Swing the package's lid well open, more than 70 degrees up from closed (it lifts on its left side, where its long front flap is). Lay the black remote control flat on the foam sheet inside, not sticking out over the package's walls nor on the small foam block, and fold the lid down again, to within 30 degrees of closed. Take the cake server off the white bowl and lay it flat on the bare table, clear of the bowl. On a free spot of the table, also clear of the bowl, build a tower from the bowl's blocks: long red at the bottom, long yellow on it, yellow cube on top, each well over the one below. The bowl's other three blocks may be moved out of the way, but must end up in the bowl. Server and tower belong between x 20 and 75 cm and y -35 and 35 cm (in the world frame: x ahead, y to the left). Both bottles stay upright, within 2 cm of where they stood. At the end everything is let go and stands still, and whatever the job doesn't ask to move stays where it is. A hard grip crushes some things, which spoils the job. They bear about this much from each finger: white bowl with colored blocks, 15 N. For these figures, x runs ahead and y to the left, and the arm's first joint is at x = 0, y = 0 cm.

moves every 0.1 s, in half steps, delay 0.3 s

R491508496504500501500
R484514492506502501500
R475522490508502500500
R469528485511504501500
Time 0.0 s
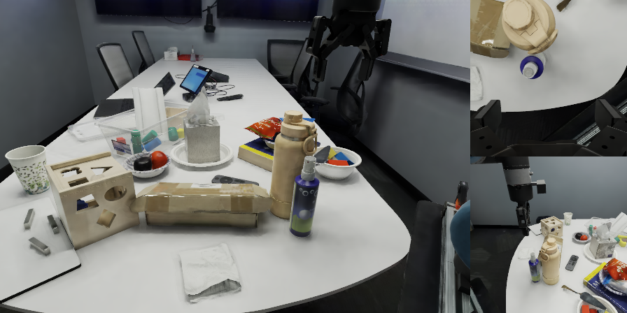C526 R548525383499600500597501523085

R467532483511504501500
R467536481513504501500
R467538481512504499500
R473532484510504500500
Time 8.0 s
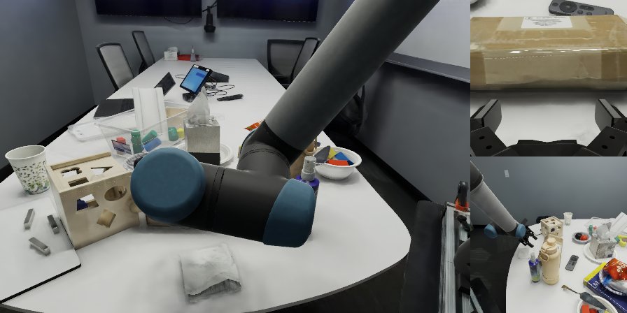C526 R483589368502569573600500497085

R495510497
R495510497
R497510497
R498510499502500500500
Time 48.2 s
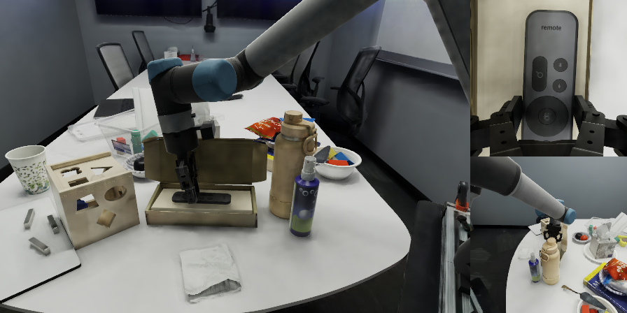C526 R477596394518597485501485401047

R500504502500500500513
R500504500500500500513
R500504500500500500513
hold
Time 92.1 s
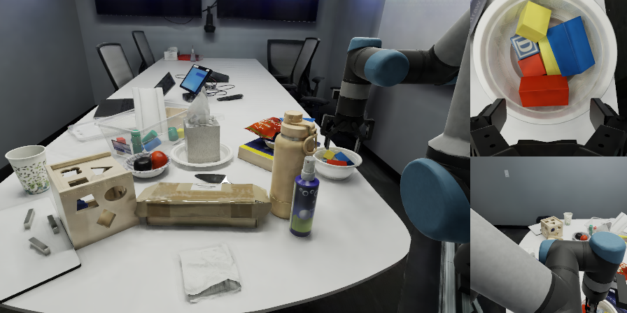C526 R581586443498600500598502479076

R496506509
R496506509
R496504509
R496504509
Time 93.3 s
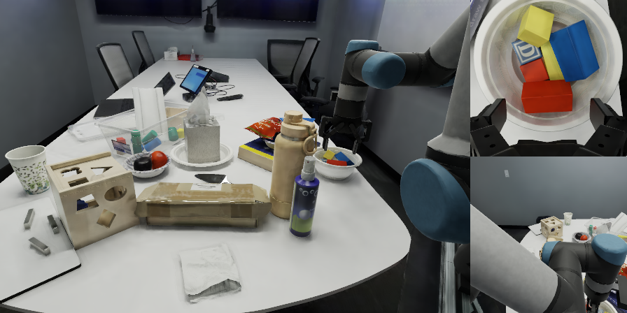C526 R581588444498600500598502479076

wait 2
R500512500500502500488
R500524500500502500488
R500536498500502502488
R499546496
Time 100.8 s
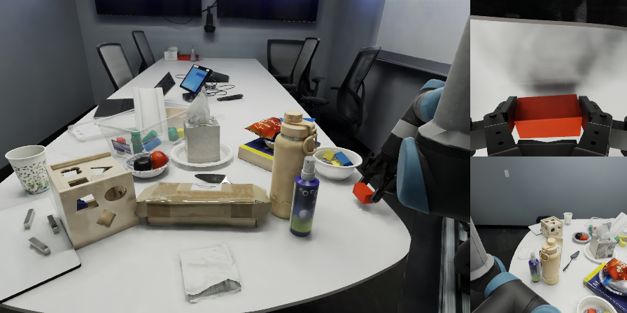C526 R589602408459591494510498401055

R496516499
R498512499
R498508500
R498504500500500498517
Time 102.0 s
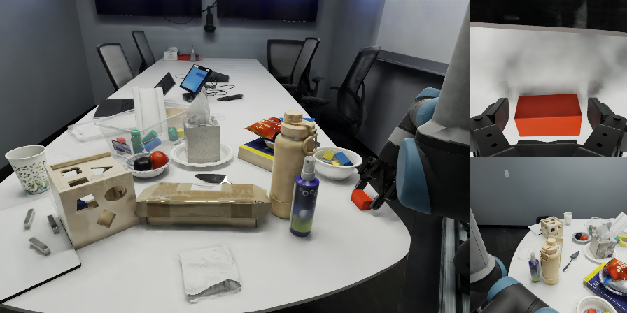C526 R589607408460591494510498401072

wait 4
R504480501
R509462502
R513440503500500500505
R516424504502500500505
R512426507501502498505
R509434510501502496505
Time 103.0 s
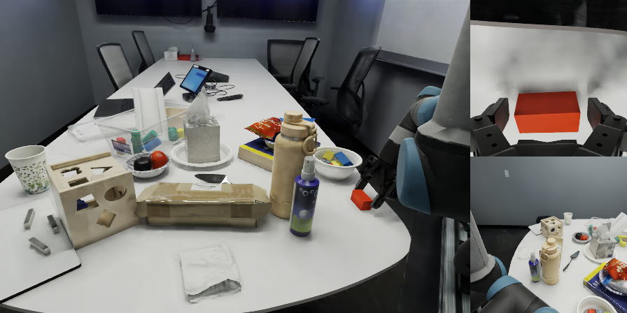C526 R589604408460591494510498401072

R503428530503502487500
R498418552505500480500
R497432548506500482500
R497450538505500486500
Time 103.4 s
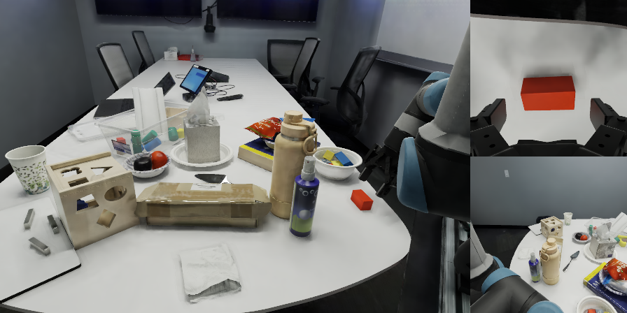C526 R590597409460592494510498401077

R498468523502500491500
R499482513
R499490506
R501494504
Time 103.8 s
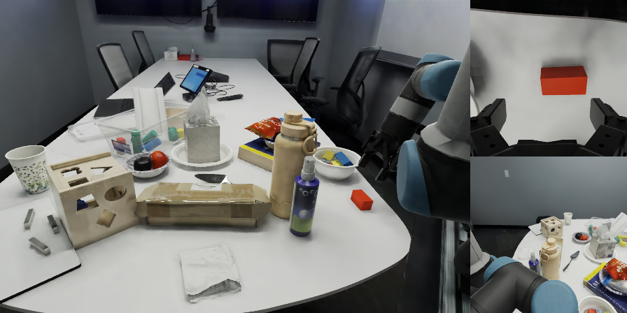C526 R590589414466594496510499400077

R501496504
hold
hold
hold
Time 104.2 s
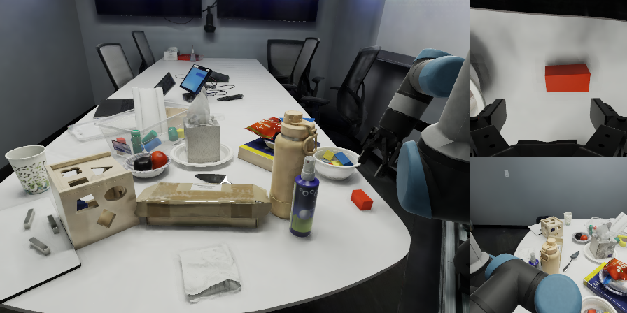C526 R590588415468595496510499400077

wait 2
R502502501499500496500
R509506512497498486500
R517510529495496472500
R526512553493496456500
R530514581495496439500
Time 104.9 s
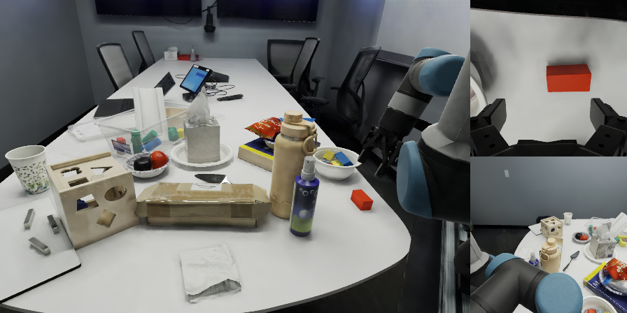C526 R590587415469595496510499400077

R525512611501496428500
R511508637509498420500
R493502654521498417500
R469498660529500419500
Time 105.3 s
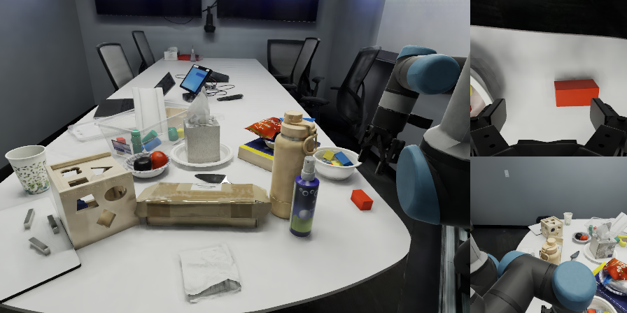C526 R593589422488599492511494401077

R451492652536500427500
R442490632535500440500
R446492600531500457500
R461494565520500472500
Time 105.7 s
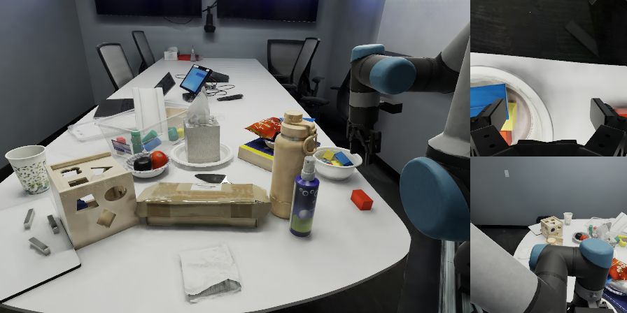C526 R593589440523597500510498401077

R474498537513500485500
R486500520506500492500
R492502510
R497502505
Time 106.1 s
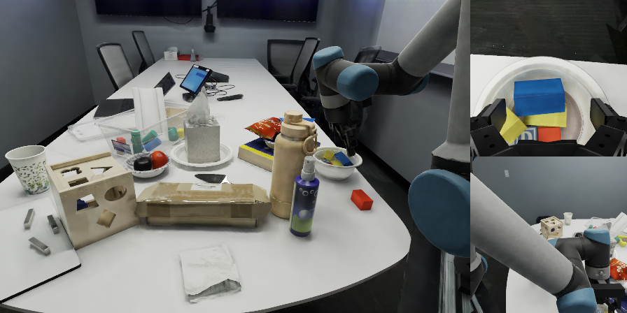C526 R587588451539591511511508401077

hold
hold
hold
hold
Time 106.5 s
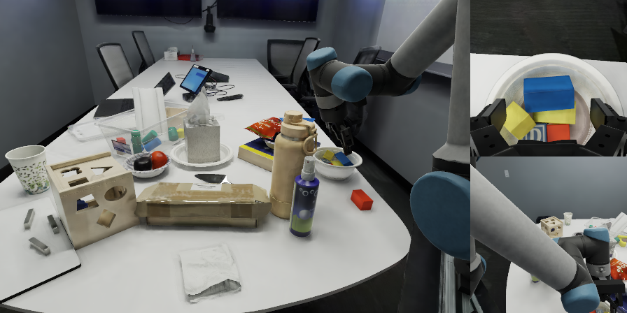C526 R586588452541590513511509401077

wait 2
R504510499506498501489
R510522500513496503489
R514532499517494504489
R514530497515496502490
R516534498511498501495
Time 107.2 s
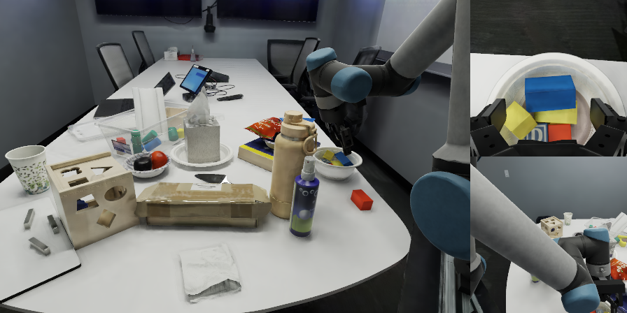C526 R586588453541590514511510401077

R516536500
R519540502
R521542503
R519536502
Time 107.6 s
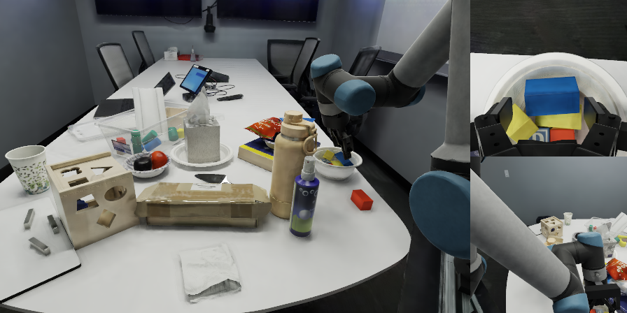C526 R588592453539590521513517402066

R516530500
R512524499
R510520500
R508516498
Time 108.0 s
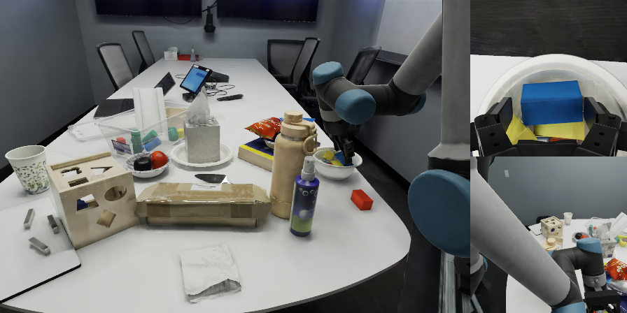C526 R589596454539589521512518402066

R505512497
R505508497498500500460
R505506495498500500460
R503504495498500500460
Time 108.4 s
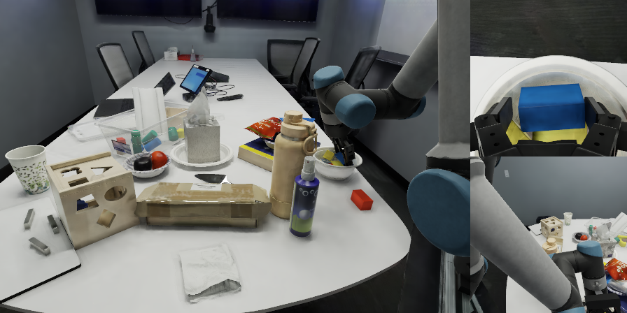C526 R590598455539589521512518402066

R503504495
R501502496498500500460
R501502498500500500460
R501502498500500500460
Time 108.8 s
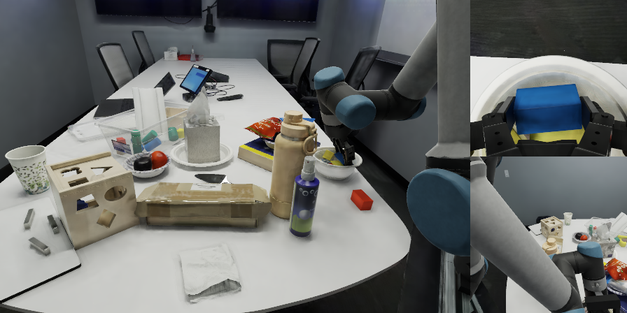C526 R591599454539590521512517402057

hold
hold
hold
hold
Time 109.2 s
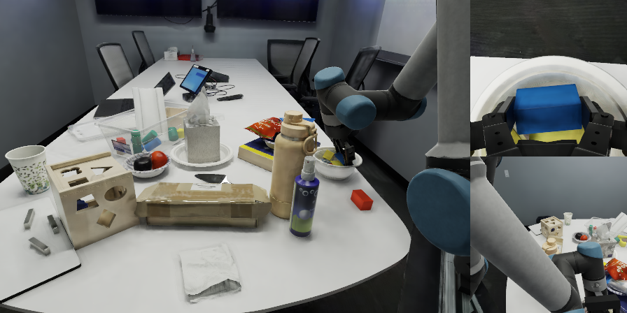C526 R591599454539590521512518402057

R500490498
R500478500
R500452502
R499428504
R498422507
R495424505
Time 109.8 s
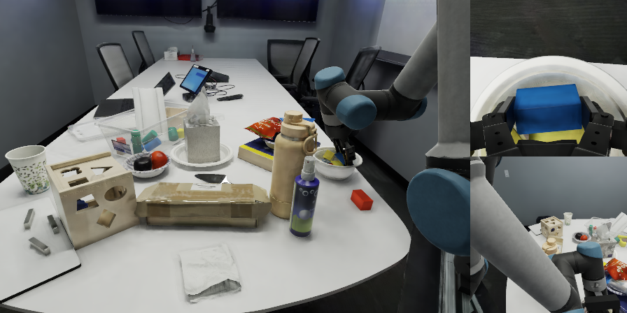C526 R591598454539590521513517402057

R484428502499498504490
R473432498496496509490
R475446500498496509490
R480460501498498507490
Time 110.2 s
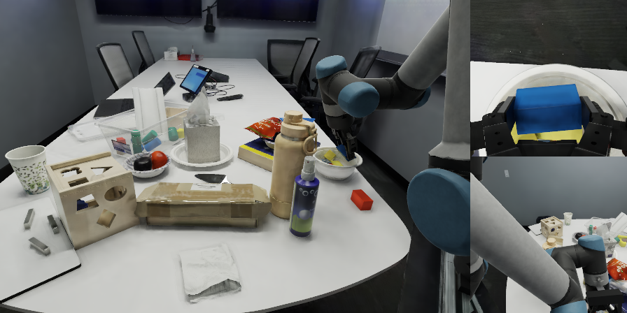C526 R591591454539590520513516402057

R486474501
R491482504
R493486504
R495488505
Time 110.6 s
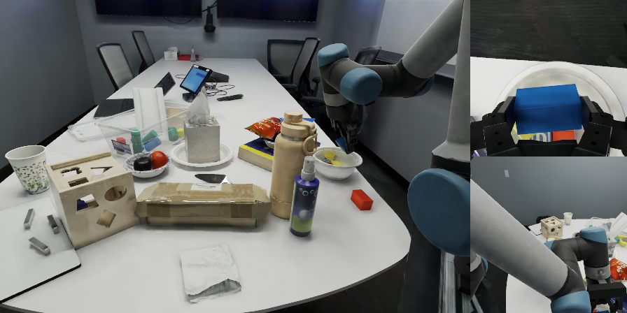C526 R589585453536591519513515402057

R495490505
R497492503
R499496502
hold
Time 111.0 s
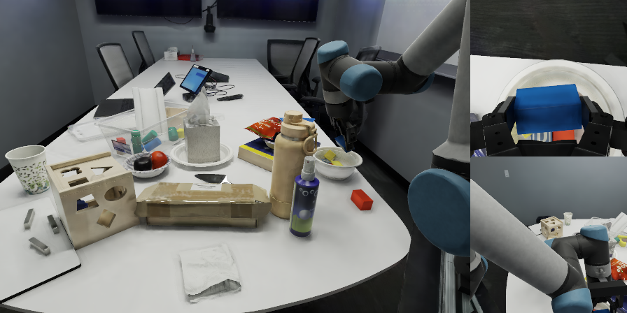C526 R588584454536592519513515402057

hold
hold
hold
R498506499497498503490
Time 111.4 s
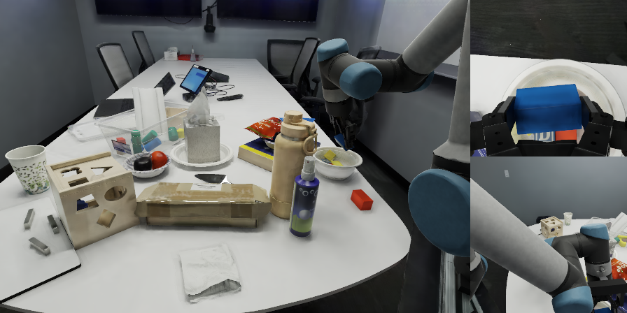C526 R587583454535592519513515402057

R490516494491494513490
R479526489481488525490
R465534482473484540490
R452536479465480552490
R441530478463478561490
R437518480466480564490
R440508484472482561490
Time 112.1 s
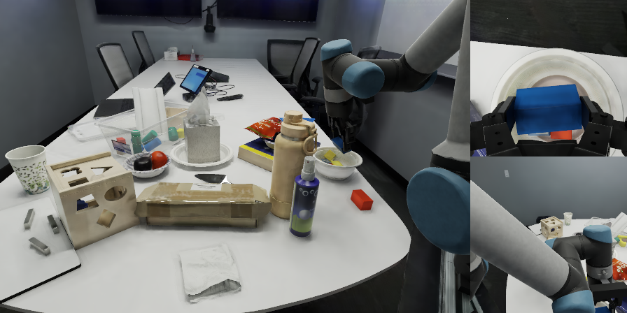C526 R585586453526595514516510402057

R452500489479486550490
R468496496488492534490
R483496498493496520490
R492496500497498511490
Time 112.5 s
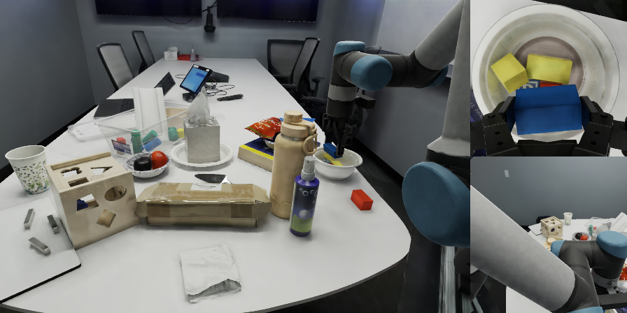C526 R577589450498600500524500403057

hold
hold
hold
hold
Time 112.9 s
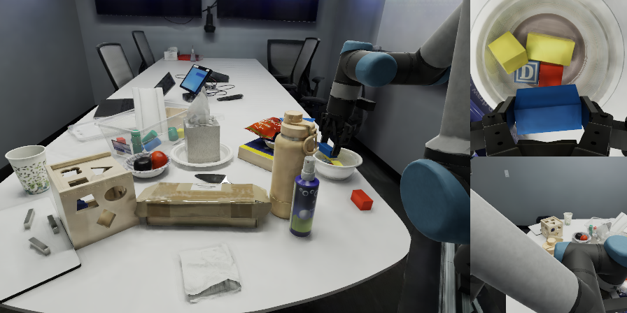C526 R574589450489599497526500403057

hold
hold
hold
R502512500
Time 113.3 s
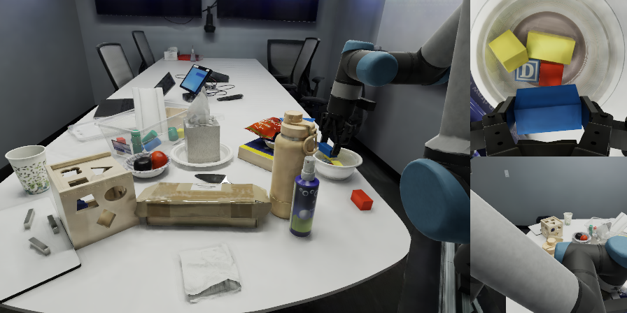C526 R575588450489599497526500403057

R502524500499500496490
R502536500
R501548498497500495490
R499552496495500495490
R499546494495500497490
R496538493
R496532493
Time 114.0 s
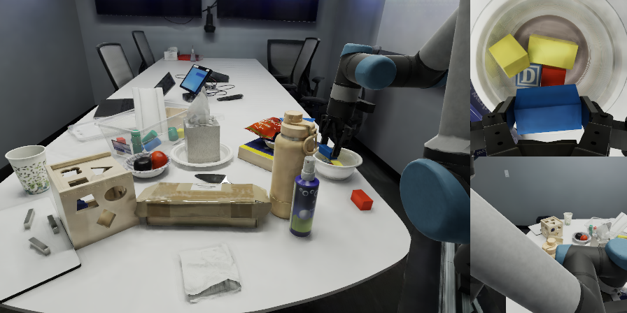C526 R575592450490599497526499403057

R496528493
R496522493
R496516493
R496514493498500499514
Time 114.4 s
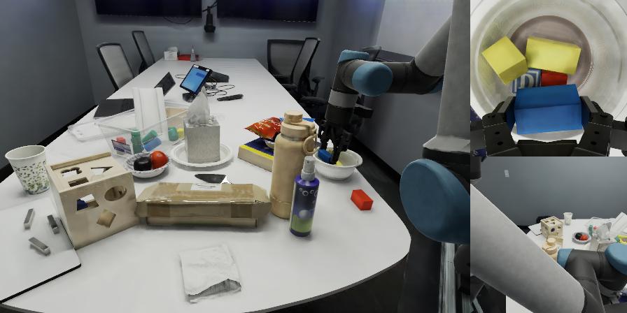C526 R575595450491599496526498403057

R498510492498500499511
R498510492498500499511
R499506494498500500511
R499504496500500500511
